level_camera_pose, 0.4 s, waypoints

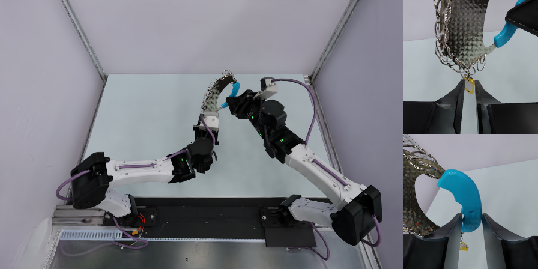R 102 632 527, -42 6 91, 80 50 33, 27. L 20 685 470, 15 0 99, 99 1 -15, 13. Camera 952, -1 85 52, 100 1 0
R526658382458506591580550533027 L505671368515500599599501485013

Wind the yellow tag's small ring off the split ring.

R525655381457502590577553535000 L504672367515501599599501485012
